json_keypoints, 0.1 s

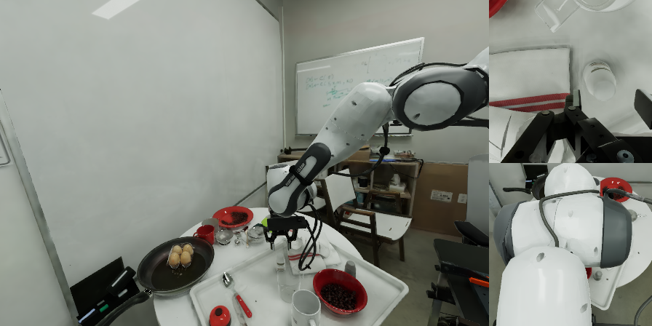R 668 -85 110, -1 -1 -100, 83 55 -1, 54. Camera 388 543 640, 55 -80 -24, -83 -55 -6
{"arm": {"points": [669.0, -84.5, 229.5, 637.6, -105.4, 109.8, 699.1, -64.8, 109.2]}}

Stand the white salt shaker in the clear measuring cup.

{"arm": {"points": [670.5, -84.9, 203.9, 640.0, -105.5, 83.9, 701.4, -64.9, 83.9]}}
